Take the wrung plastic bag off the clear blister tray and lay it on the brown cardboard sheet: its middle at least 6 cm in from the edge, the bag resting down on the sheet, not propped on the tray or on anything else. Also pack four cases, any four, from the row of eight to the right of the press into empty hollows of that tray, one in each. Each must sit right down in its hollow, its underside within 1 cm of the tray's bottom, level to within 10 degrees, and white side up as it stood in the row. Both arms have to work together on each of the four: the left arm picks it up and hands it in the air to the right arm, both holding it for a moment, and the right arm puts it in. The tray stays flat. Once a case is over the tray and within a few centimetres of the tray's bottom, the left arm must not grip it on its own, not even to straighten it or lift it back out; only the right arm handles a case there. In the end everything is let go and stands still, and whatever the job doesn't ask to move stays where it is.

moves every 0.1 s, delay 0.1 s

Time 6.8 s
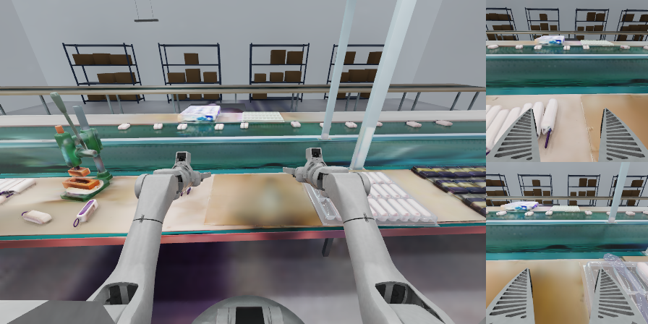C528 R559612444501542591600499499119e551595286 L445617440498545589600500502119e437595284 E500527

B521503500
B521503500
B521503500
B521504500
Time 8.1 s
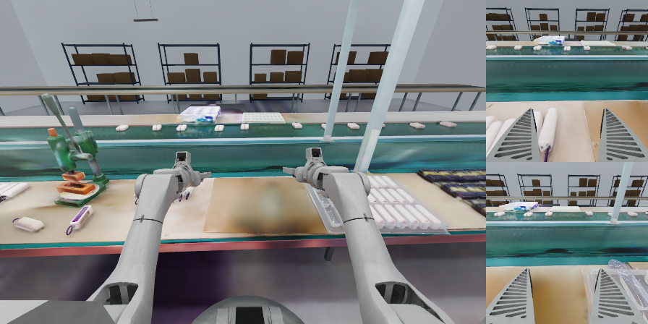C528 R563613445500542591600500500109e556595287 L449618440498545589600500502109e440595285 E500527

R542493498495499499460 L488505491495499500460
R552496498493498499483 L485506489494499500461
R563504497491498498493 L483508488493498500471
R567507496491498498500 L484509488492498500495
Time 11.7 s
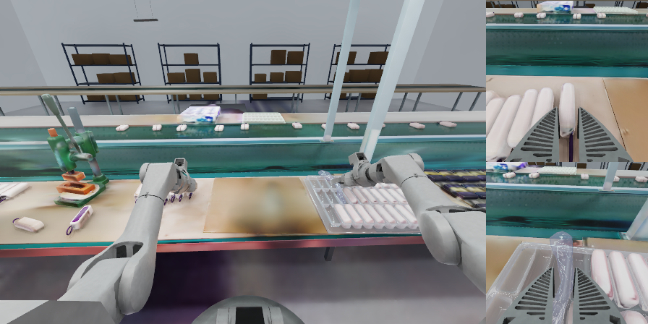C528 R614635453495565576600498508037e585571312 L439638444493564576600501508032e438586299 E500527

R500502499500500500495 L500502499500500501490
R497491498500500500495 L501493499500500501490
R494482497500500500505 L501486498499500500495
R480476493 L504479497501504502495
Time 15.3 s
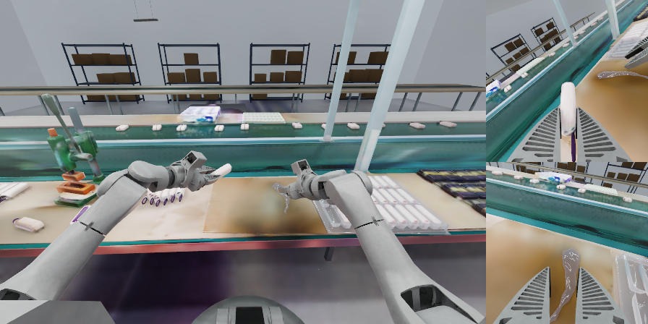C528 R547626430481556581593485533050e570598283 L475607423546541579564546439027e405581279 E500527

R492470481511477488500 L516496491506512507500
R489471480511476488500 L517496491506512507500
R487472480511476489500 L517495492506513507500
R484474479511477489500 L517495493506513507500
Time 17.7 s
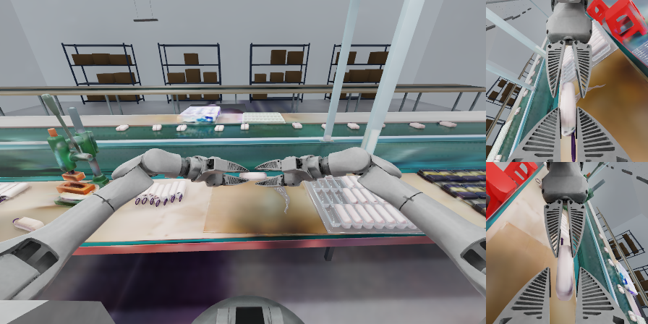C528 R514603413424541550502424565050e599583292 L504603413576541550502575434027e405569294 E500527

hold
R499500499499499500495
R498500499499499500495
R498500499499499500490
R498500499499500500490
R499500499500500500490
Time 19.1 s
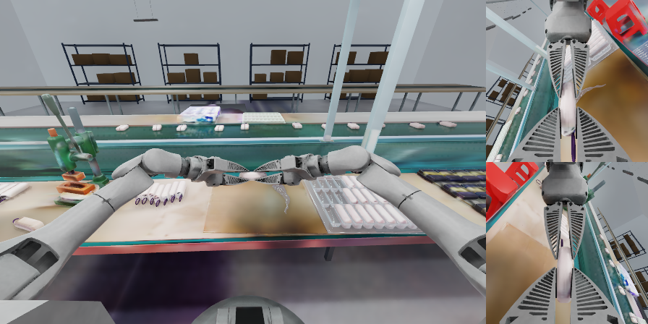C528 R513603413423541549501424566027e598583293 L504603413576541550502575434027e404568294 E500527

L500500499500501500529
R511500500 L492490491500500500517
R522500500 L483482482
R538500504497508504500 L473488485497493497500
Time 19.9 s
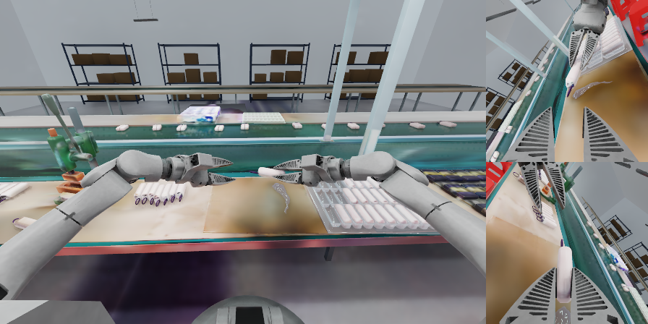C528 R538602419432536564528433568027e605585284 L486597409565537566528568433050e397572277 E500527

R557509518490522511500 L463515502490478490490
R556508519491521510500 L464515503490478489490
R556508519491521511500 L464515505491478489495
R555507521491522511500 L466516507491478489500
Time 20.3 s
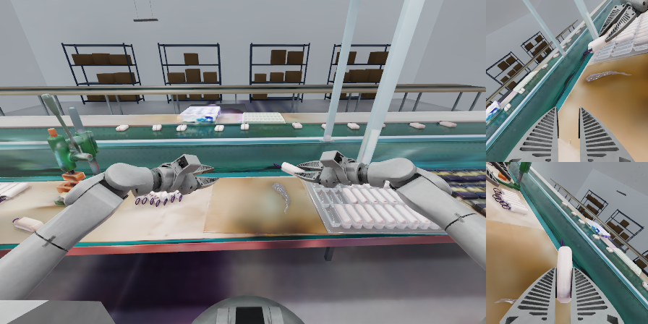C528 R562604428449536578558448562027e606586279 L470602411546539580559554440036e398578268 E500527

R555508522491522511500 L466515508491478489500
R554507522491522512500 L467514510491478488500
R555506524492522512500 L467514511492478488500
R554505525492522511500 L469514512492478489500
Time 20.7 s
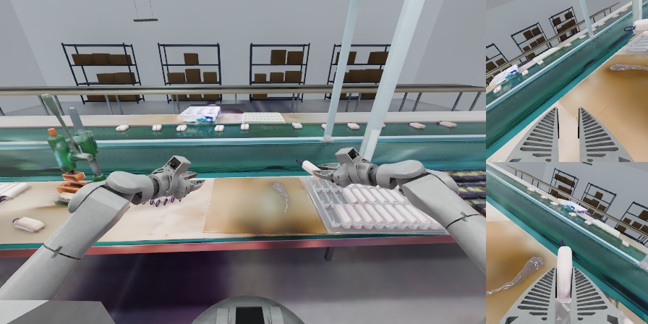C528 R585609437469541586583467545027e602587282 L455608415525543587583537458036e406586267 E500527

R554506525492522512500 L470514513492478489500
R553508526493522512500 L469515515492477489500
R552511526493522512500 L470517516492477489500
R543513522493519511500 L472518517493477489500
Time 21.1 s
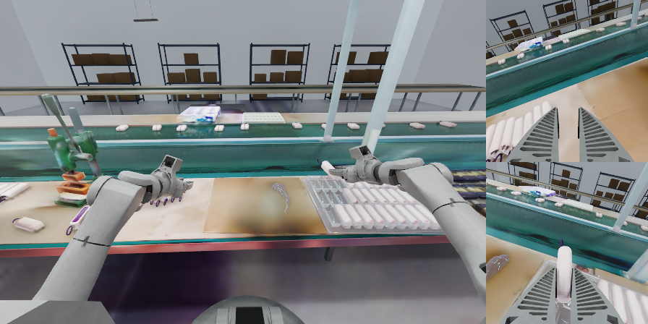C528 R608616447491549587597485519027e596585292 L441616420503552586597520485036e420593274 E500527

R535513519494517510500 L474519517493478489500
R524513514496513508500 L482520516493480489500
R515512510497510506500 L487519516494482491500
R508508506499506504500 L495516514496487493500
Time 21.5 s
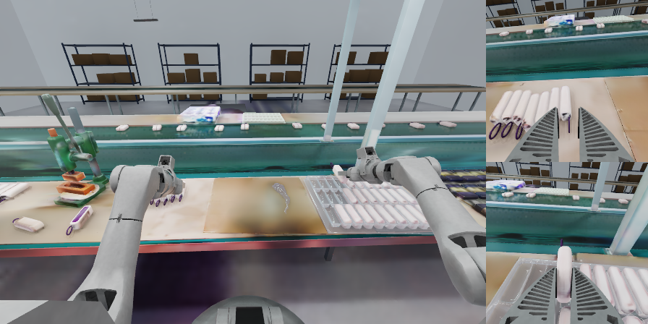C528 R619623452502555583600496500027e590580302 L431624426485561578599507514036e435594285 E500527

R503504503500504502500 L499512511497491494500
R502499502 L500507508498494496500
R500497502 L501503506499496498500
R501497501 L500500504
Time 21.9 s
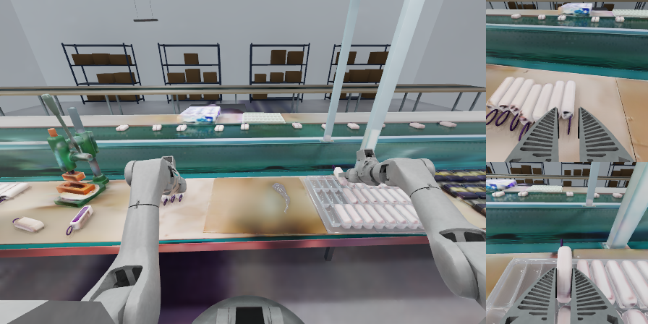C528 R620625453504556583600497497027e588580304 L431629429481565574597502523036e443593290 E500527

R502496501 L499499502
R502496501 L498498501
R502496501 L497499501
R501497501 L497499501
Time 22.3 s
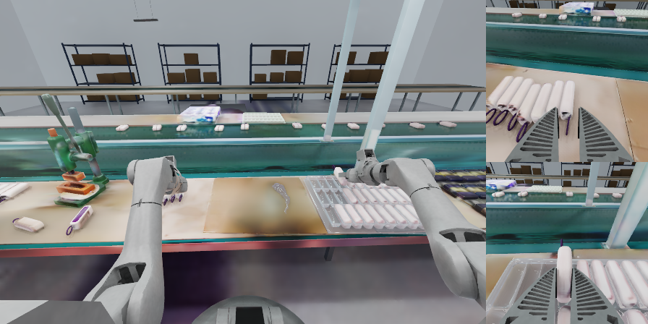C528 R620625453504555583600498497027e588580304 L431629429481565574597502523036e444593291 E500527

R500498501 L497499501
hold
hold
hold
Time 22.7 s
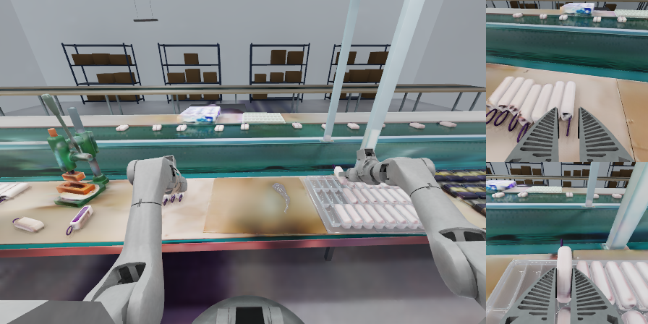C528 R620624453504555583600498496027e588580304 L430628429481565574597502524036e444592292 E500527

hold
R501503500 L499502509
R501507500 L498505517
R500509500 L497507522
R500509500 L497509524
R499510499 L498508518
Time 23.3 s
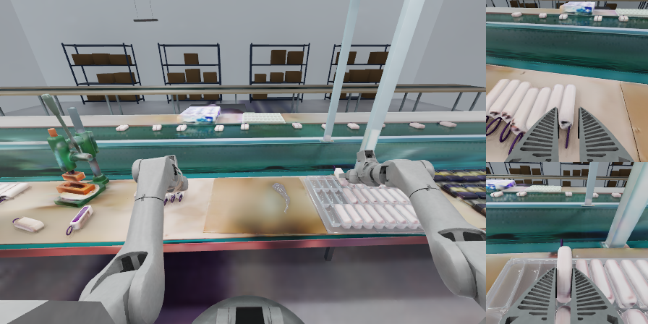C528 R621627453505555583600498496027e587580304 L429632437481565574597502524036e443589295 E500527

R499510498 L499507512
R498510496 L500506506
R498509495 L500504503
R498508497498500500500 L502502501
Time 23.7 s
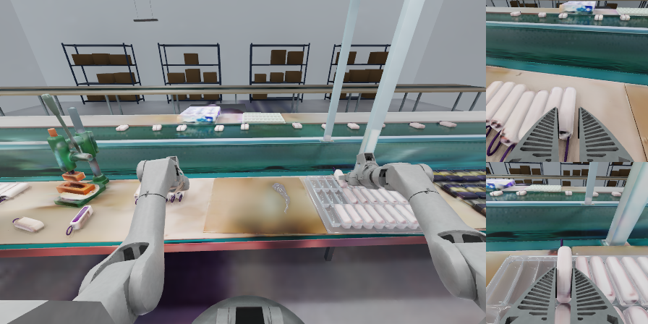C528 R621629452505555583600498496027e587580304 L429635440480565574597502524036e443588298 E500527

R499507498 L504501500
R499507499497500500500 L508501500
R498508500496499500500 L512501501
R498505501496499500500 L509503501
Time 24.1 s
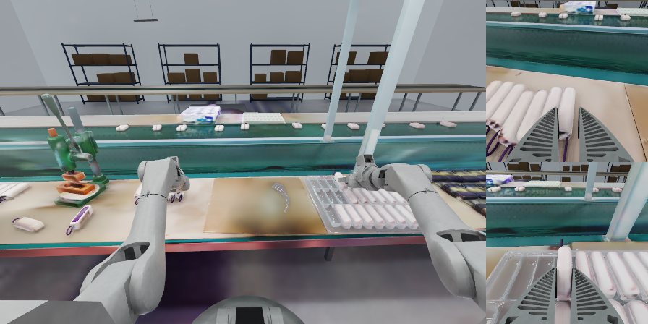C528 R621632452505558581600498496027e587579304 L430635441480564574597502524036e443587298 E500527

R500503501497500500500 L503504500
R500502502498500500500 L501509499
R499503501497500500500 L501513499
R498502501 L503511498500501500495
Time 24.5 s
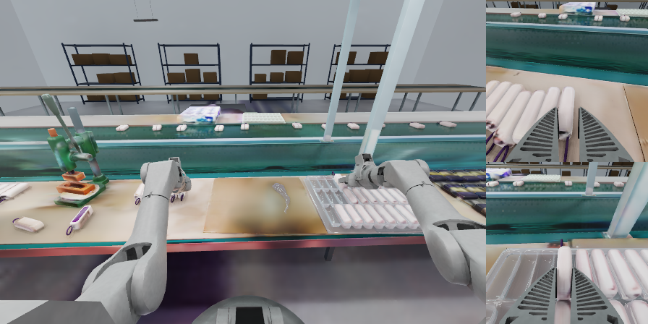C528 R621634452505562578600498496027e587576307 L431637441480564574597502524036e444588298 E500527

R498501501 L502505499500500500495
R497503500499499500514 L502502499500500500490e494500499
R497502500499499500512 L502500500500500500490e494499500
R496490498499499500507 L502490498500501500490
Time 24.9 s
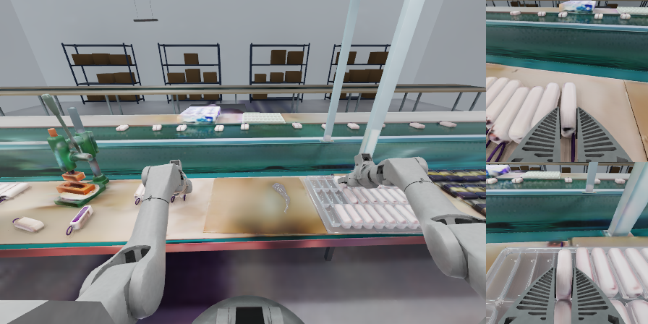C528 R621634452504563578600498496037e587575308 L430638441479564574597503525028e443588297 E500527

R494481494 L506478498500502499495
R484471488502494497515 L511471496503509503495
R476470480505488494515 L517467495506516507495
R466473474507482492508 L518473487506520510505
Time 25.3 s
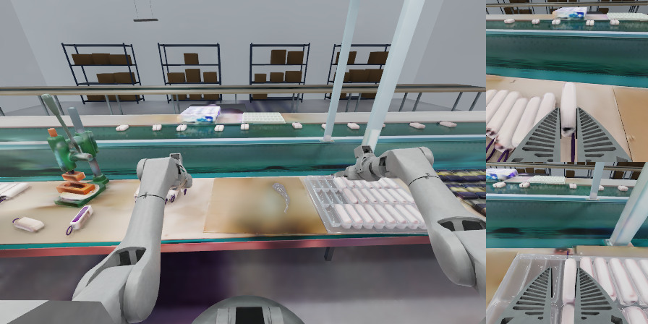C528 R614620449500559581600494505050e590579302 L435627440487560579599506512028e437589294 E500527

R461478470507480491500 L523476484507522510500
R456481470508479490500 L527480482507522510500
R453483470508478489500 L530482482507522511500
R451486471508478489500 L533484481507523511500
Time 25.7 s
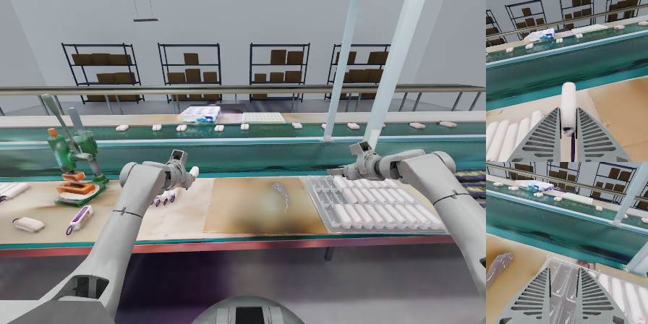C528 R599610440485551585594481528050e599585289 L445617435502551586597519486028e424590286 E500527

R450487471508478490500 L534486481508523510500
R448490471508478490500 L536489481508523510500
R448492472508478489500 L538491480507523510500
R445494473508478489500 L538492480507523510500
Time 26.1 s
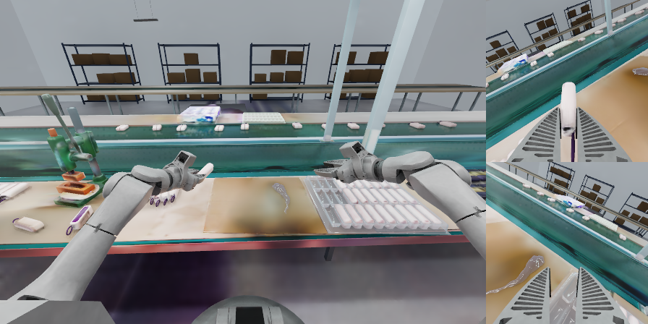C528 R576602428463543583575461554050e606587278 L461610427527542587581538456028e409585278 E500527

R444494474508478490500 L538492481507523511500
R444495475508478490500 L538493482508523511500
R444496476509478490500 L536492484508522510500
R443496478509478490500 L537493484508522510500
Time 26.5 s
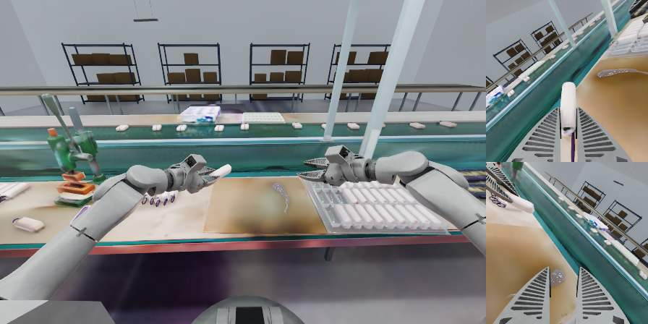C528 R554599418445540573549444567050e609585275 L477606420549539578556554438028e402578278 E500527

R443494480509478490500 L538493485508522510500
R443495485509478490500 L538493487508522510500
R442497488510478491500 L537492488508523510500
R448499495509481492500 L534492491508520508500
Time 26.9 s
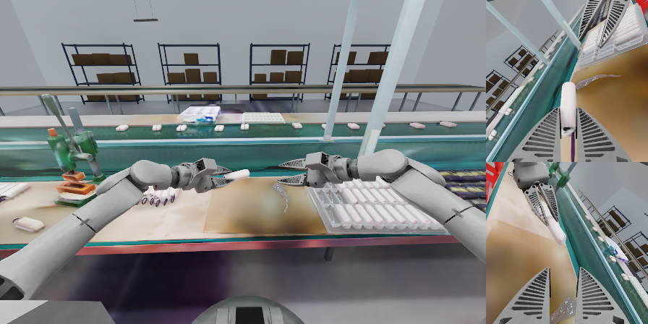C528 R530599411430540558518430569050e607584281 L493605414567540563524568431028e400572284 E500527

R454502500508483493500 L530491495507517507500
R466502505505489496500 L525494496505513505500
R475503508503495499500 L520492499504510503500
R484505506 L513496499502507502500
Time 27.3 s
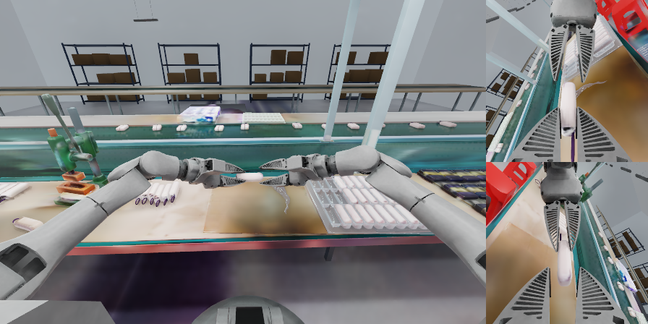C528 R516602412424541550502425566050e601583290 L503604412574542552504574433028e403568292 E500527

R490504503 L508496500502504501500
R495503501 L505498500
R496502498 L503500499
R497502498
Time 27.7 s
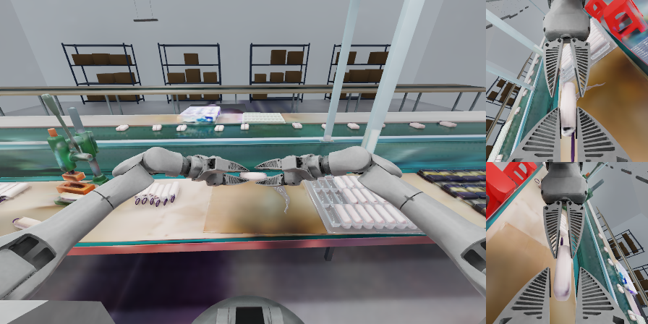C528 R514602413424541550502424565050e599584292 L505603413575543550500576435028e404566295 E500527

R497502498
R498502497
R498503497
R498502498
R499502498
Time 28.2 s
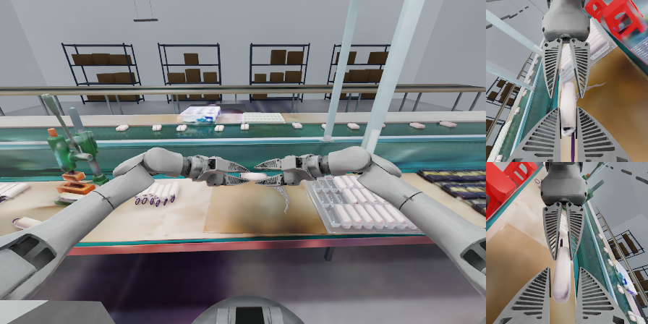C528 R513602413423541550502424565050e599584292 L505603413575543550500576435028e404566295 E500527

hold
hold
hold
R501502500499500501495
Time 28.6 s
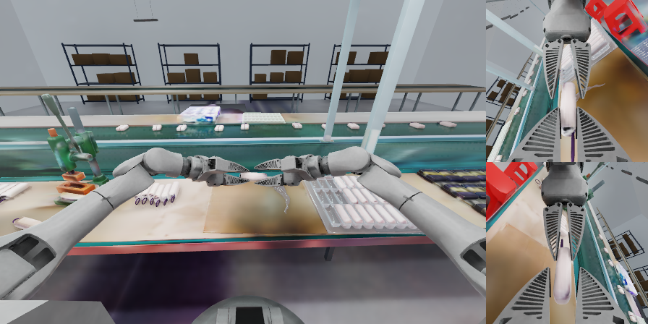C528 R513602413423541550502424565050e599584292 L505603413576542550501576435028e404566295 E500527

R502503500499501503495
R501502500499501503490
R501501499499501501490
R501498500500501501490
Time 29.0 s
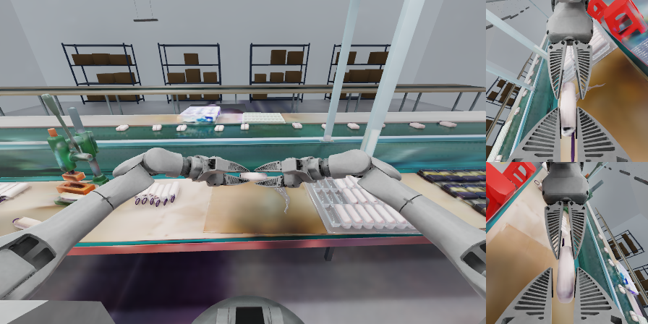C528 R514604413423540550504425566037e598584292 L505603413576542550501576435028e404566295 E500527

R501498501500500501490
R502499501500500500490
R501499501500500500490
R501499501500500500490
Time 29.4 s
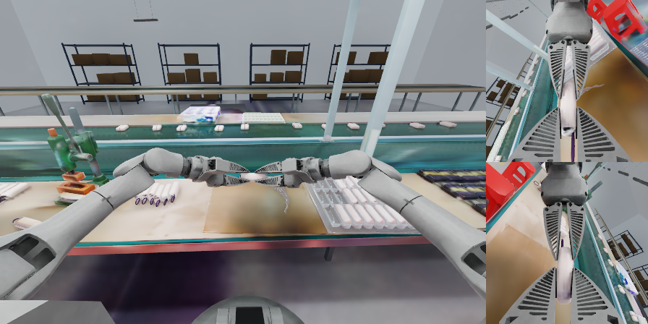C528 R514604413423539550504425566027e598584291 L505604412576542550501576434028e404566295 E500527

R501499501500500500495
R501499501500500500495
R501499501500500500495
R501499500500501500505 L500499501500500500529
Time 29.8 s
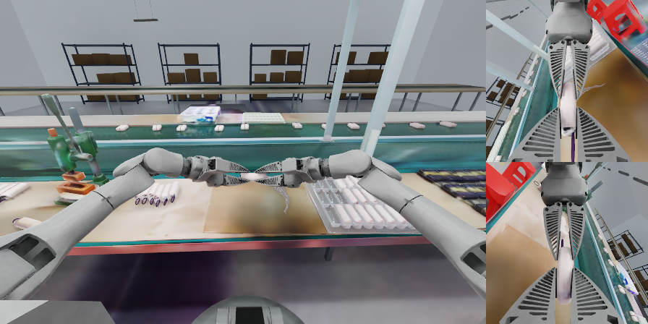C528 R514603413423539550504425566027e599584291 L505603412576542550501576434028e403566294 E500527

L499499500500500500529
R511502499 L491493490500500500517
R522502500 L483485481
R536501503497508504500 L474493483496493497500
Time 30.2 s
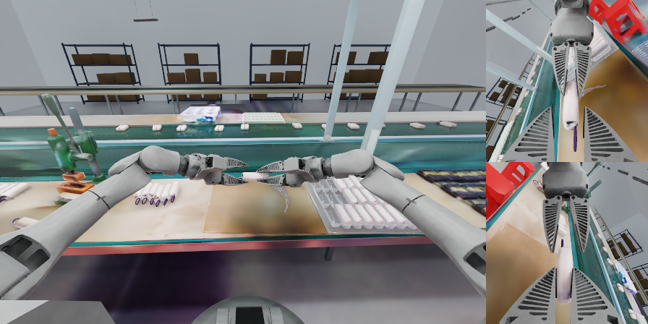C528 R518603413423539550505425566027e600584289 L501598410576541551502576436055e401566290 E500527

R545501506493516508500 L468501489493485494500
R552508510490521511500 L462511493491480492495
R555511514490523512500 L459515495490479491495
R556512517489523511500 L459520497489479491490
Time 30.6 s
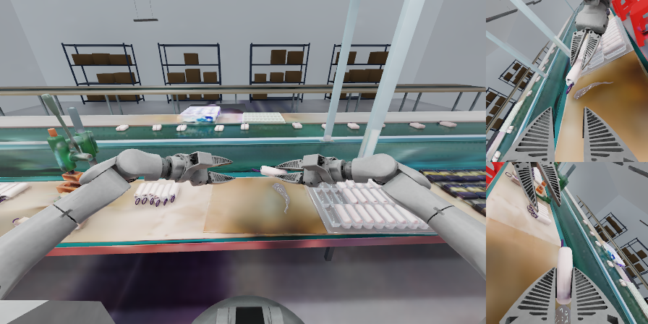C528 R540601420434534567534435567027e604586282 L486596409565537566529569433050e394568277 E500527

R555511518489523512500 L459520499489478491490
R554509521490524512500 L460520501490478490490
R552511522489524512500 L462520502490478490495
R552511523489523513500 L463520504490478489500
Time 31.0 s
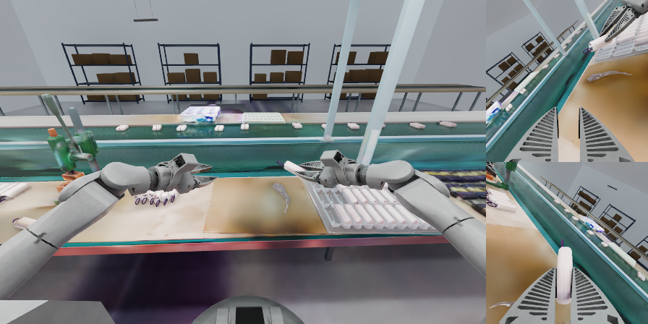C528 R561604429452536580563450560027e604588278 L470600411549538579555556438037e394573268 E500527

R552509525490523513500 L463518506491478489500
R553508527491524512500 L464519507491478489500
R552508528491524512500 L465519508491478489500
R550512527491524513500 L466518509491478489500
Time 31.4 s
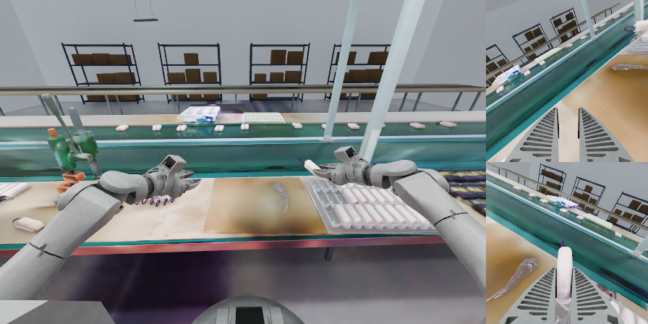C528 R587610441477543587589473536027e597588285 L451608414524543587583537458036e401583266 E500527

R550513528491524513500 L466516510491478489500
R541516524492521512500 L467518512492478489500
R534516521493519511500 L468519513492478489500
R521518514495514508500 L470521514492478488500
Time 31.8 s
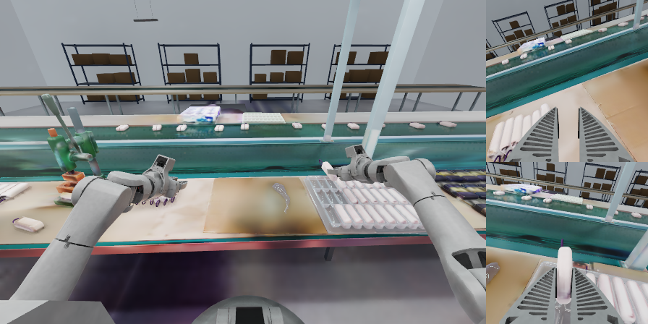C528 R605618450496551586599490511027e589585296 L437614418505550587596523481036e412590271 E500527

R511516509496511506500 L471522516492478489500
R505511504497507504500 L478522516492480490500
R501506502499504503500 L484520515494482491500
R501501501 L492517513496487493500
